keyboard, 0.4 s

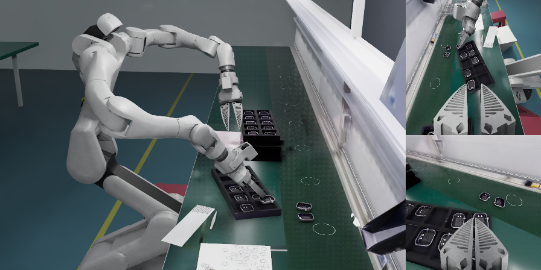R 216 805 1577, 62 74 25, 37 0 -93, 2. L 131 667 1921, 10 85 -52, -98 18 11, 38. Camera 870, 0 34 94, 100 0 0

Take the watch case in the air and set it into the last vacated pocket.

R> a2 f19 x2 L> z2
